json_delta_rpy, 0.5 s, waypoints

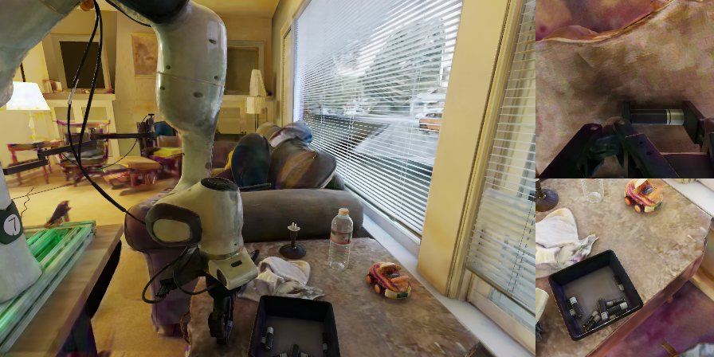R 394 -2 13, 0 0 -100, 36 93 0, 50. Camera 361 -479 503, 24 93 -28, 97 -25 2

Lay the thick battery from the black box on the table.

{"arm": {"position": {"x": 1.7, "y": -0.6, "z": -0.3}, "rotation": {"roll": -0.1, "pitch": -0.1, "yaw": 0.2}, "grip": 0.78}}
